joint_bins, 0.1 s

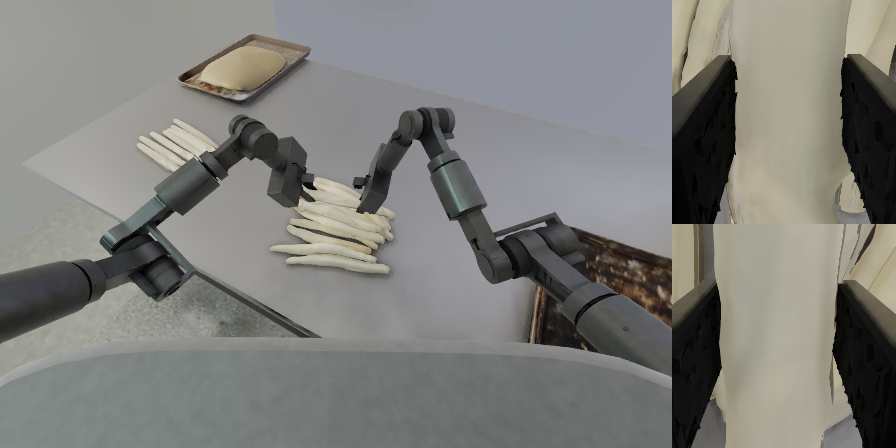R joints 157 -101 -106 -41 22 95 -56, 618 -63 148, 14 25 -96, 97 -24 8, 32. L joints -133 -96 136 -68 -32 78 53, 657 91 149, 23 -37 -90, -95 11 -29, 28. Torso joints 428. Base. Camera 63 -2 808, 59 2 -81, 1 -100 -1

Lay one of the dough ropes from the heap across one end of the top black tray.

128 129 128 127 128 129 127 79 128 128 129 127 129 128 127 68 128 128 128 128
